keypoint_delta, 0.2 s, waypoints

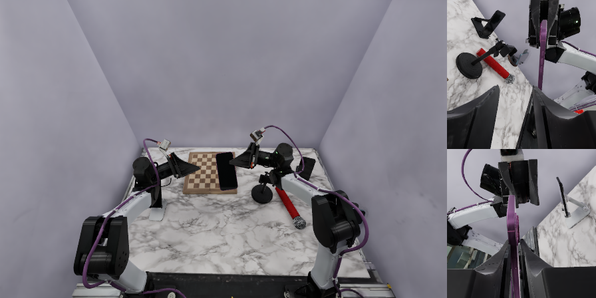R 34 563 483, -98 -14 14, -4 83 56, 11. L -116 589 473, 89 -7 45, 21 -81 -55, 39. Camera 884, 0 71 70, 100 1 0

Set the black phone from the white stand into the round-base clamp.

R500500500500509506500491494 L538478525503483461525478458
